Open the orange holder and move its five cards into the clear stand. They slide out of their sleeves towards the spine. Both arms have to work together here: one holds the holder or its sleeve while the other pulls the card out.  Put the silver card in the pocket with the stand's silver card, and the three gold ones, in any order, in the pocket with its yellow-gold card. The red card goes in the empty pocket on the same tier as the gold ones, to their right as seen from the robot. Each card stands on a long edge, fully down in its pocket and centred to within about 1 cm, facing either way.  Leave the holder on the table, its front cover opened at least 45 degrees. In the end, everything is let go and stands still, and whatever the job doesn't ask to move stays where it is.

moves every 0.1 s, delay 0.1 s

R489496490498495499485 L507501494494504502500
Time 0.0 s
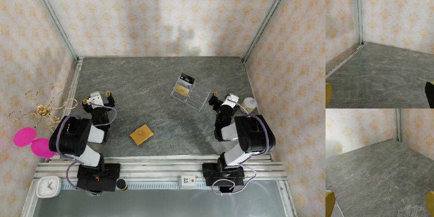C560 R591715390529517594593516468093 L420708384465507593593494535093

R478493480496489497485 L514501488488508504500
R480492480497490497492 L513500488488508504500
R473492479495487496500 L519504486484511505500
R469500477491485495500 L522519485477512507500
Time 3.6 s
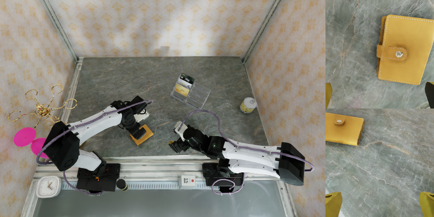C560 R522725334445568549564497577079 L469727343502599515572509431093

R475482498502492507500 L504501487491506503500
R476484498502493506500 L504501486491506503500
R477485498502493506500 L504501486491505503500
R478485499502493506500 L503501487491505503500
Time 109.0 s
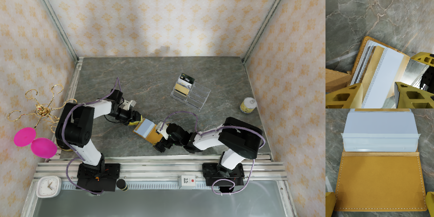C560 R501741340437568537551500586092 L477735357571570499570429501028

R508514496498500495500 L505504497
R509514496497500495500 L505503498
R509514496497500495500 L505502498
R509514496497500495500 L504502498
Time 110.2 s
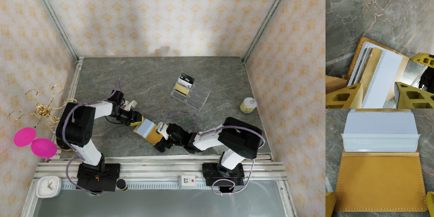C560 R501741340436567538551500586092 L478736356573568499568427501028

R508513495498500495500 L498502498
R508513496497500495500 L499502498
R509513496497500495500 L499502498
R508513496497500495500 L499502499
R508513495497500494500 L501501497
R508513495497500494500 L503500495
R508513496497500495500 L506500494
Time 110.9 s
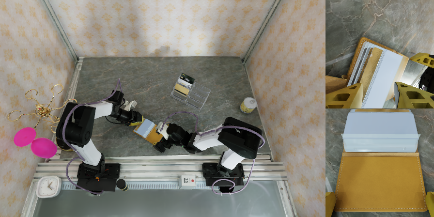C560 R501741340436567538551500586092 L479736356573568499568427501028

R508513496497500495500 L508499493
R508513496497500495500 L509499491
R508513495497500494500 L510500490
R508513496497500494500 L509500491
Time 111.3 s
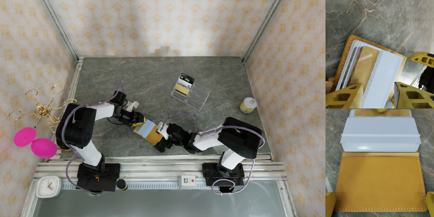C560 R501741340436567538551500586092 L482736355573568499568427499028

R508513496497500494500 L508500492
R508513496497500495500 L505500494
R508513495497499495500 L505499494
R508513495497500495500 L505497494
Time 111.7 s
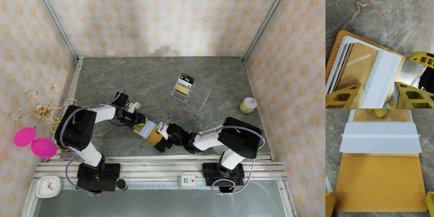C560 R501741340436567538551500586092 L483736354572569500569428500028

R508513495497500494500 L504494494
R508513495497500494500 L504491493498501501500
R508513496497500495500 L504488494
R509513496497500495500 L505484493499501501500
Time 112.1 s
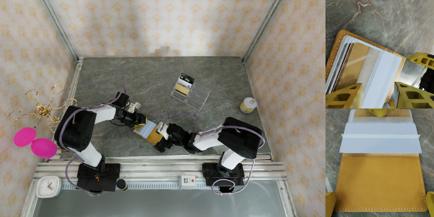C560 R501741340436567538551500586092 L484736354571570501570429501028

R508513496497500495500 L506481493498501501500
R508513496497500494500 L507478493
R508513495497500494500 L509476493497501500500
R508513496497500494500 L509475495
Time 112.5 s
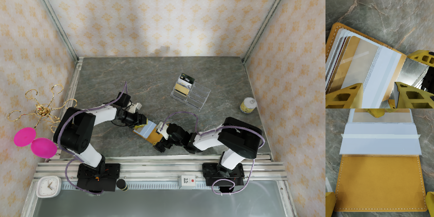C560 R501741340436567538551500586092 L484735351569573499573431501028

R508513496497500494500 L508473503502499498500
R509513496497500494500 L507473509504498497500
R508513495497500494500 L506474512506498496500
R508513495497499494500 L505476514506498496500
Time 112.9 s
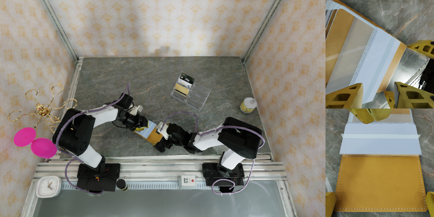C560 R501741340436567538551500586092 L486734347567574494574433504028

R508513495497500494500 L505477514506499496500
R508513496497500495500 L505477514507499496500
R508513496497500494500 L505477514507499496500
R509513496497500494500 L504480513506499497500
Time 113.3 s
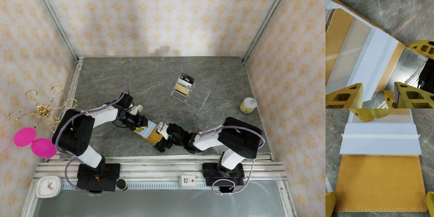C560 R501741340436567538551500586092 L486733348568573495573432504028

R508513495497500494500 L502487509504499498500
R508513495497500494500 L501495503
R508513495497499494500
R508513496497500495500
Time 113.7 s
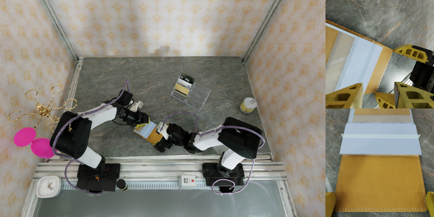C560 R501741340436567538551500586092 L487728351569572499572431501028

R508513496497500495500
R508513496497500494500
R508513495497500494500 L496504502500500498500
R508513496497500494500 L492508504500500497500
R508513496497500494500 L490512505499500496500
R508513496497500495500 L490516503499502496500
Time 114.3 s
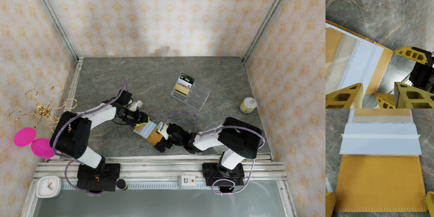C560 R501741340436567538551500586092 L486728352570571500571430502028

R508513495497499494500 L494521500499503497500
R508513495497499494500 L496524498499503498500
R508513495497500494500 L499520498500503498500
R508513496497500494500 L500517499500503498500
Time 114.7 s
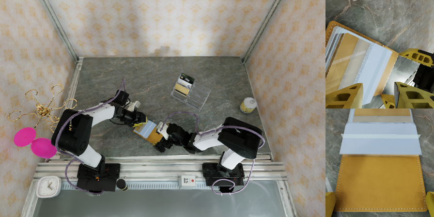C560 R501741340436567538551500586092 L484731353571571499571429503028

R508513496497500494500 L501515499501503498500
R508513496497500494500 L502514497500502498500
R508513495497499494500 L503513496
R508513495497499494500 L505512494
